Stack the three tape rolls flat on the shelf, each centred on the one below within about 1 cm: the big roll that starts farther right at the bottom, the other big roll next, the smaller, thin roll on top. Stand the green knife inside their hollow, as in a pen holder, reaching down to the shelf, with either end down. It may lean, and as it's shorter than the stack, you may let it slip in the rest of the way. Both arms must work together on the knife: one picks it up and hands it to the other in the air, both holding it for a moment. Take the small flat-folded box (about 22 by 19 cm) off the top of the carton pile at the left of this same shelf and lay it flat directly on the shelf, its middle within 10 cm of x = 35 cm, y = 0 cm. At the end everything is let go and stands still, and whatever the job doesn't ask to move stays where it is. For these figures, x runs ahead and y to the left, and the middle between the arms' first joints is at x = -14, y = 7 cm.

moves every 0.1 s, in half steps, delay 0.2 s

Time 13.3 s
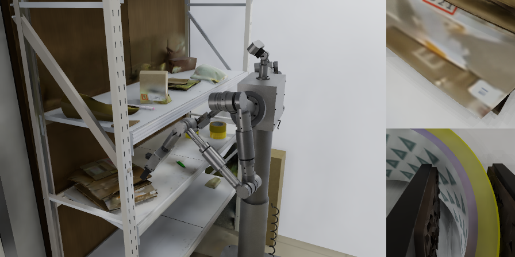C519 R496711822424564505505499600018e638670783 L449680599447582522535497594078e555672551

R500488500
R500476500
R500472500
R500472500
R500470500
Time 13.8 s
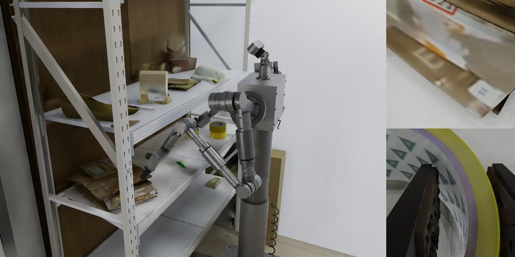C519 R496708822424564504506500600018e638669784 L449680599447582522535497594078e555672551

R500470500
R500480500
R498480501
R500474500
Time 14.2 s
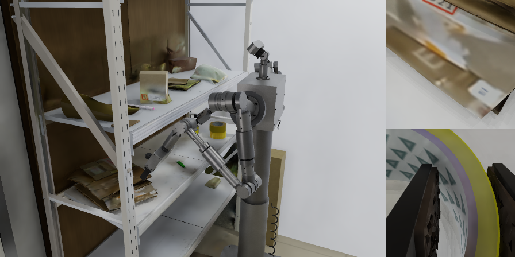C519 R496702822423564505506500600018e637669785 L449680599447582522535497594078e555672551

R498470501
R498472501
R501472502
R501470502
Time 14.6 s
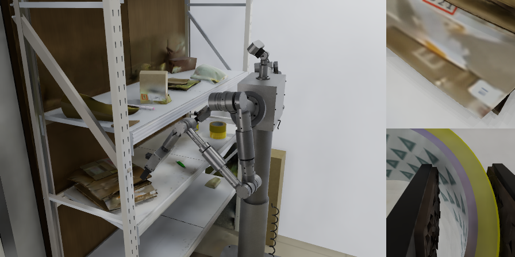C519 R496697822423564505506500600018e637669786 L449680599447582522535497594078e555672551

R500478500
R499480498
R500474500
R498470501
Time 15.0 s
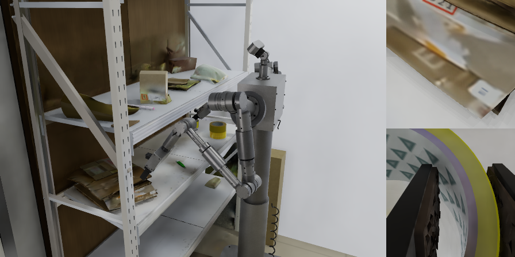C519 R496692822424564505506499600018e636668788 L449680599447582522535497594078e555672551

R498470501
R500470500
R500470500
R498480501
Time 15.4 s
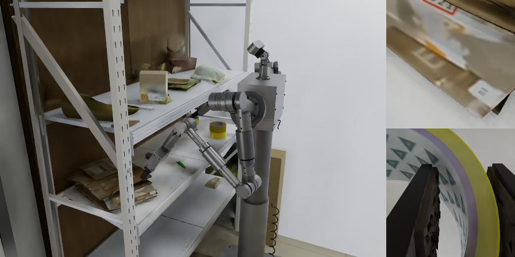C519 R496686822424564505506499600018e635668790 L449680599447582522535497594078e555672551

R498492501
hold
hold
hold
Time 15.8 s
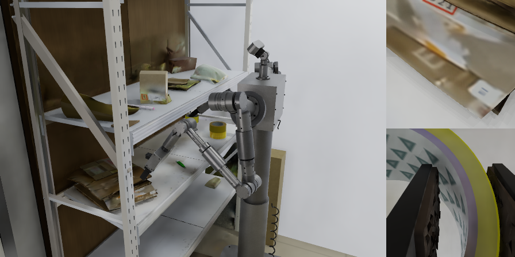C519 R496683822424564505506499600018e634668791 L449680599447582522535497594078e555672551

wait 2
R510498498e504504488
R535496497496498501490e512512454
R568496496494498502490e522518411
R601498500495502504504e528518377
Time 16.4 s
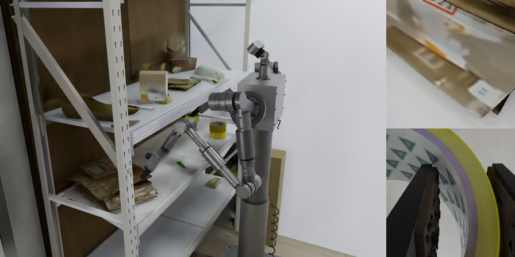C519 R497682822423564505505499600018e635668788 L449680599447582522535497594078e555672551

R629502504497504503500e530510354
R645508506497506499490e524500350
R643512503499508498490e516490364
R621512496501508497504e511484388
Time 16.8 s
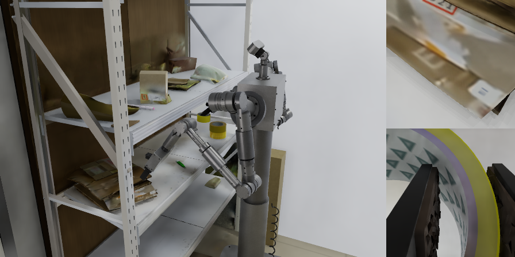C519 R520682823422563504505500600018e640671765 L449680599447582522535497594078e555672551

R578510495500504496500e505488431
R529504497501502497490e500496474
R504500499
R500500500500500500504
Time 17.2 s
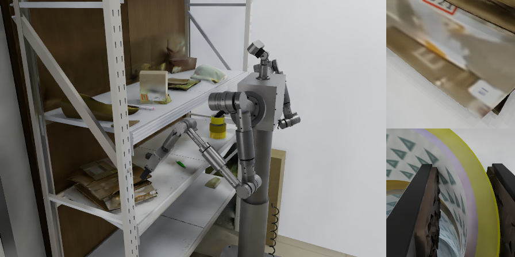C519 R541684822424565507509499600018e642669745 L449680599447582522535497594078e555672551

hold
R500500500500500500490
R500508500
R500516500500500500504
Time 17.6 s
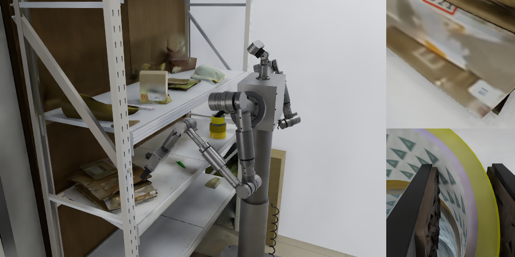C519 R541684822424565508509499600018e642669744 L449680599447582522535497594078e555672551

R500518500
R499518498500500500490
R499510498500500500535 L500500500500500500477
R500504500498500501535e512496504 L500500500500500500477
